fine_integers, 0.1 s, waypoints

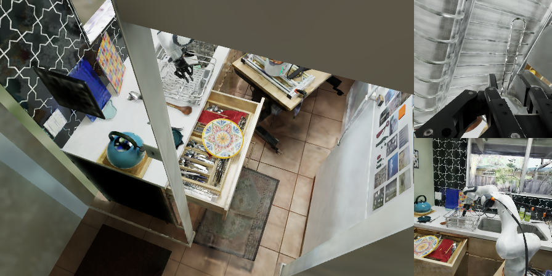R 653 -179 319, -9 56 -83, -69 56 45, 29. Camera 1392 833 1693, -34 -39 -86, -75 66 -1
65330,-17937,31869,-11079,26538,8625,2879

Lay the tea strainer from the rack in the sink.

63783,-14936,29326,-11102,26072,8575,2785
